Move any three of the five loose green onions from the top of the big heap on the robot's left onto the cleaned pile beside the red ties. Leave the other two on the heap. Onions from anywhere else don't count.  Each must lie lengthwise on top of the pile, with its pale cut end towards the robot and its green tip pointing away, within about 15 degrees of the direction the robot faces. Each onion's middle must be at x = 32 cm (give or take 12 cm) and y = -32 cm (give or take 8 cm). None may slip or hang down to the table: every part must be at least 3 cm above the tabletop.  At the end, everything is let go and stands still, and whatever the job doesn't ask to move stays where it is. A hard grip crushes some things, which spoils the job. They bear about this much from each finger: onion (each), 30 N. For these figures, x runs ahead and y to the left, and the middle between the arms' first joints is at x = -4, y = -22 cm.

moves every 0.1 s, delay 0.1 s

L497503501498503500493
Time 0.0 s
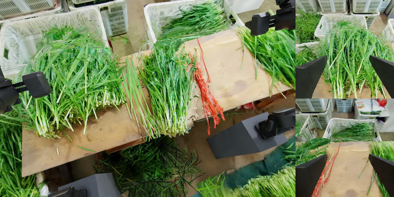C565 R603598375478565573595499530087 L410599310475566571595501533087

L494506502495507499493
L490509503492512498488
L489512504490514498490
L487514504490516498484
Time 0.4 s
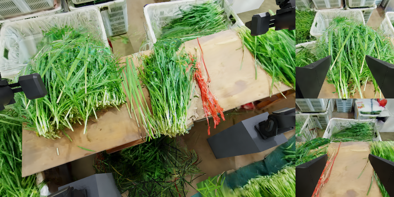C565 R603599375478565573595499530086 L406603311486573567598501519063

L486514505489517498491
L486514505489517498481
L486515504489516498500
L484518505490515498483
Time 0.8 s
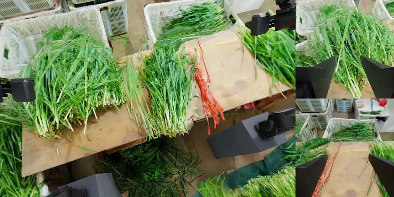C565 R603599375478565573595499530086 L401608312501582557600500499042

L483519505491515498500
L483522505493510498490
L485523505496506499500
L491514504
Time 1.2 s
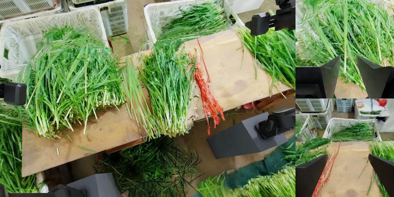C565 R603599375478565573595499530086 L395617313513588547598496482028

L497505501499501500505
hold
hold
hold
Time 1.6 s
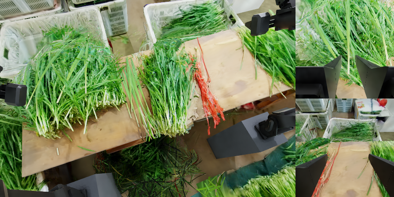C565 R603599375478565573595499530086 L393619314513588545598495480027

hold
L501511500500500500488
L503521500501499500488
L503524499
L502520499500500500505
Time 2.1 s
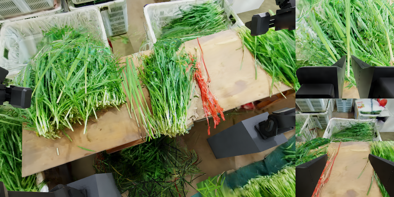C565 R603599375478565573595499530086 L394625314513588546598495481014

L501514499
L501512499
L500506500500500500492
L500503500500499500492
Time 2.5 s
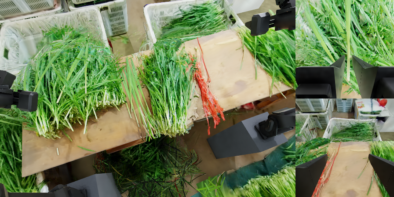C565 R603599375478565573595499530086 L395630314513588546598495481005

L500500500
hold
hold
L500499499
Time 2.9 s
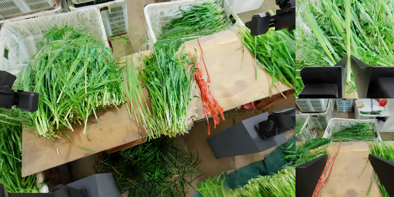C565 R603599375478565573595499530086 L395630314513588546598495481004

L503485499
L504471499
L509464499
L513466498
L510480499
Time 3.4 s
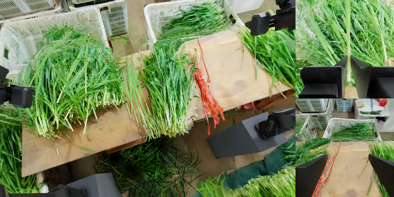C565 R603599375478565573595499530086 L398618313513588546598495481004

L503493499
hold
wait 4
L514502500500499499500
L528502500500498498500
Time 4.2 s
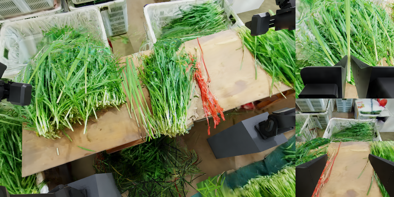C565 R603599375478565573595499530086 L400617313513588546598495482004

L546502501500497497500
L558503502500496496500
L567503501500494496500
L569504501500494496500
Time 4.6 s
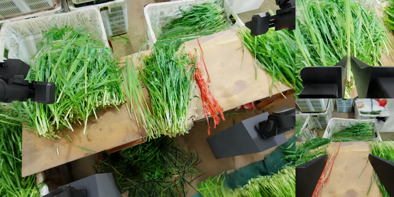C565 R603599375478565573595499530086 L423618314514588546599490487004

L570503501501494495500
L569504501501494495500
L570504501500494495500
L571504501500494495500
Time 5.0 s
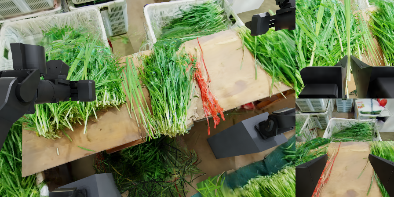C565 R603599375478565573595499530086 L448619314515587548599486494004

L570504501500494496500
L570505502500494495500
L570504502501494495500
L570503502501494495500
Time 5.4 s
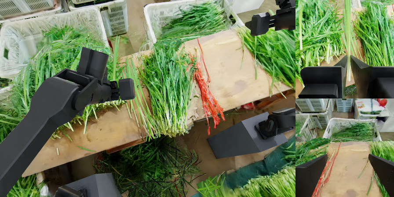C565 R603599375478565573595499530086 L480622315516586549598480504004

L570504502500494496500
L570505502500494496500
L569504502500493495500
L570504502500494495500
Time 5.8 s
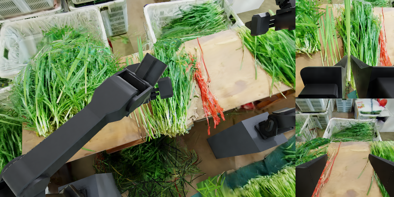C565 R603599375478565573595499530086 L505624315516585551596475510004

L568506502500494495500
L566509502501494495500
L553518501500496496500
L540527500500497498500
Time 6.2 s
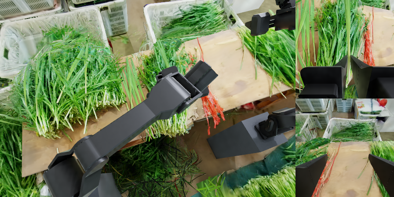C565 R603599375478565573595499530086 L531627316517583553594469518004

L523528500
L514525500
L505519500
L502514500
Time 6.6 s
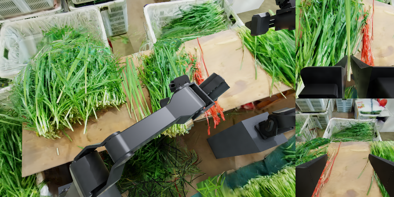C565 R603599375478565573595499530086 L540639316517583553593469520004

L500507500
L500502501
hold
hold
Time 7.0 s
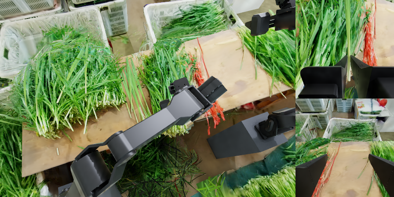C565 R603599375478565573595499530086 L540641316517583553593469520004

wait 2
L500500500500500500513
L500499500500500500513
L500499500500500500508
L500498500
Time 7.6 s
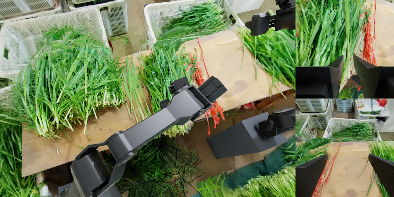C565 R603599375478565573595499530086 L540641316517583553593469520017

L498485496
L494471494
L479461494500501501500
L467460496500502503500
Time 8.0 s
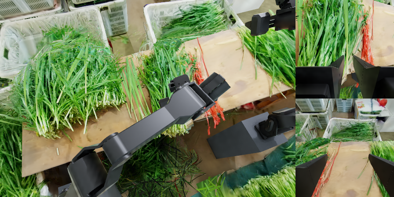C565 R603599375478565573595499530086 L537631314517583553593469519017

L446474501499504506500
L433486506499506508500
L427493508500506509500
L428492508500506509500
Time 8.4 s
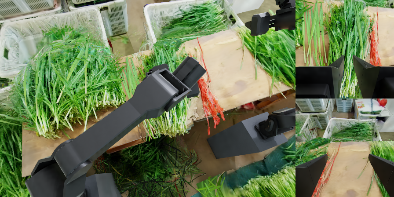C565 R603599375478565573595499530086 L516623316513585551596477514017

L428492507500507509505
L427492508499507509505
L428493508499507509505
L427492508499506509500
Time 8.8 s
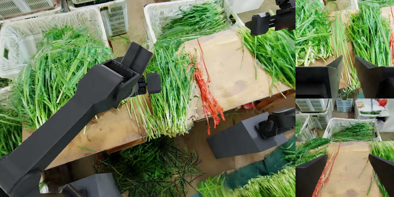C565 R603599375478565573595499530086 L487620319507587550599489505022

L427493507499506509500
L427492508500506509500
L428493508500507509500
L428493508499507509500
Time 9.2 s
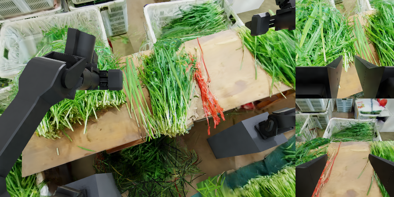C565 R603599375478565573595499530086 L457617323501588548600500497023

L435497505499505507505
L440501503500504506505
L453507501500502503500
L462510501
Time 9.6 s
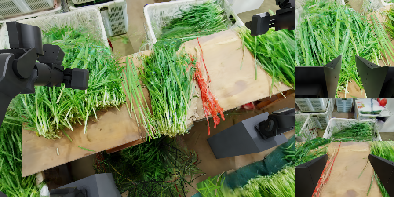C565 R603599375478565573595499530086 L431616324496588548599509491028

L481507500
L494502500
hold
hold
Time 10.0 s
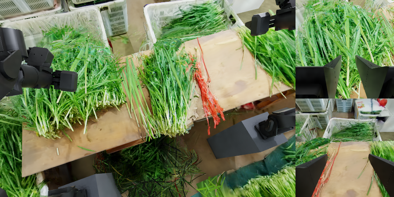C565 R603599375478565573595499530086 L424618325497588548599509490028

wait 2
L499511499
L498522500
L497525500
L498520499
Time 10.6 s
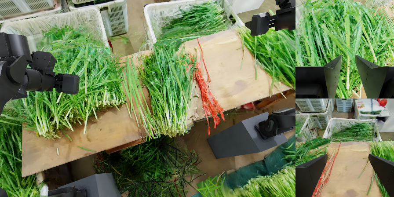C565 R603599375478565573595499530086 L423623324497588547599509490028

L499515499
L500513500
L499506500500500500479
L500502500500500500479
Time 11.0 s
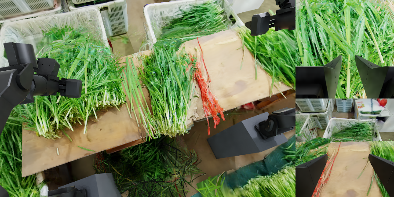C565 R603599375478565573595499530086 L423629324497588548599509490021

L500501500500500500493
hold
L501500500
hold
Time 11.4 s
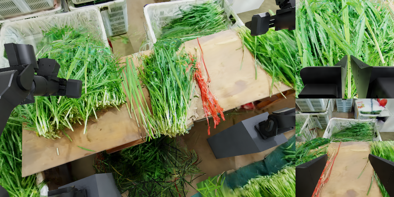C565 R603599375478565573595499530086 L423629324497588548599509490005

L503486500
L505472499
L510464499
L513465498
L508479499
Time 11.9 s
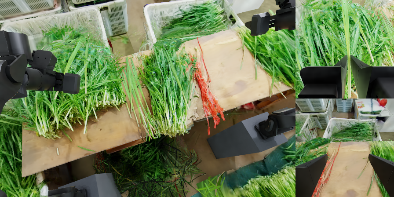C565 R603599375478565573595499530086 L426619324497588548599509489005

L502493499
hold
hold
hold
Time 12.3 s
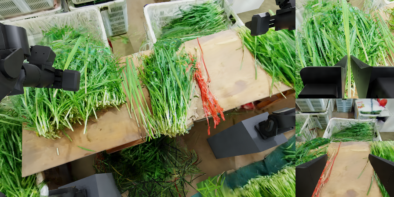C565 R603599375478565573595499530086 L427616324497588548599509490005

hold
L514501500500499499500
L527502500500498497500
L545504499501497494500
L555504499502496493500
L564506499502495492500
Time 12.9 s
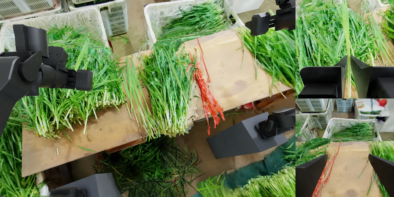C565 R603599375478565573595499530086 L444617324501587548600503493005

L567506498501495492500
L568506497501495492500
L568506498502494492500
L568506499502494491500
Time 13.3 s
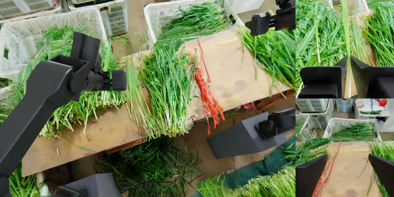C565 R603599375478565573595499530086 L467619323505586550600494500005

L568506499501495491500
L568506499501495492500
L569506498502494492500
L568507498502494492500
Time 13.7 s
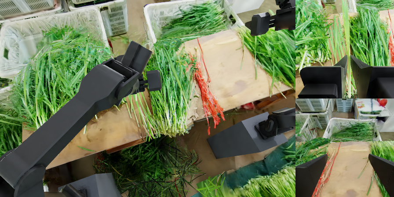C565 R603599375478565573595499530086 L498622322511584553598482508005

L568506499502495491500
L565508499502495492500
L563512498501495492500
L549520498501497495500
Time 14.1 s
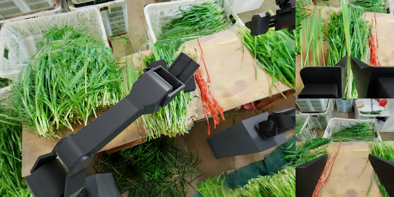C565 R603599375478565573595499530086 L525626321516581557595472514005

L536528499501498497500
L519529501
L511526500
L504519500
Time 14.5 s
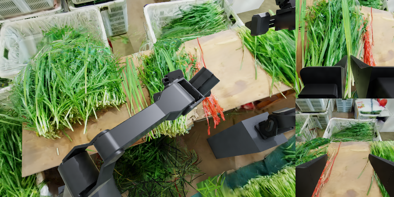C565 R603599375478565573595499530086 L534636321517580558594469516005

L501514499
L500508499
L500503500
hold
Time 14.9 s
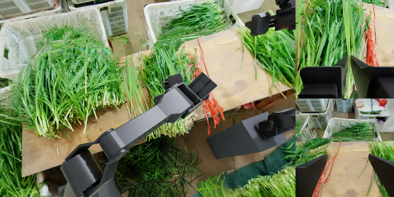C565 R603599375478565573595499530086 L535641321517580558594469516005

hold
hold
L500500500500500499513
L500499500500500499513
L500498500500500500506
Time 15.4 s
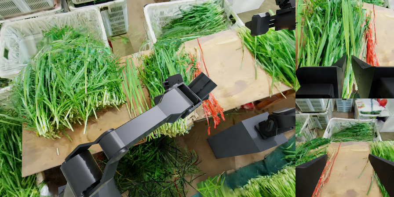C565 R603599375478565573595499530086 L535640321517580558594468516015

hold
L498486497
L495474494
L484462495499500501500
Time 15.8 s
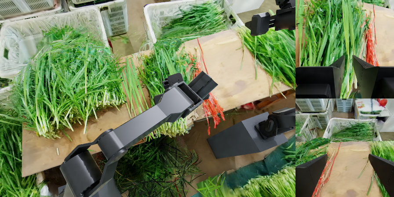C565 R603599375478565573595499530086 L534638320516580558594469516015

L473460497499500504500
L453472505498500508500
L440487511497500512500
L432497516495500514506
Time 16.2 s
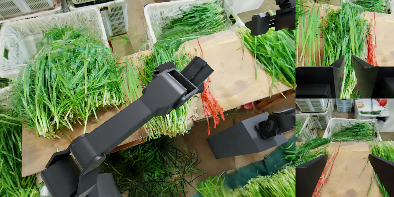C565 R603599375478565573595499530086 L521625321510582556596477517015

L433496515496500515506
L433496515496501515505
L433496515496501514500
L433497515496500514500
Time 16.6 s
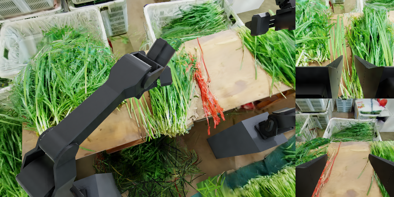C565 R603599375478565573595499530086 L490623328491587549599500517023

L432497515496500514500
L433496515496501514505
L434496514496500514505
L440499511497500511500
